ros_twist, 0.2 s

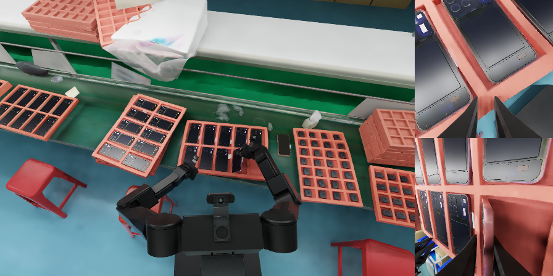R 534 -162 63, 29 58 -76, -13 -76 -63, 18. L 446 120 41, 46 -37 -81, -64 -77 -1, 19. Camera -149 40 1312, 54 0 -84, -3 -100 -2

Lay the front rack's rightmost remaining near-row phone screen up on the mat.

right_twist: {linear: {x: -0.003, y: -0.009, z: -0.013}, angular: {x: -0.06, y: 0.02, z: 0.00}}
right_gripper: {position: 0.000}
left_twist: {linear: {x: 0.000, y: 0.000, z: 0.000}, angular: {x: 0.00, y: 0.00, z: 0.00}}
left_gripper: {position: 0.020}
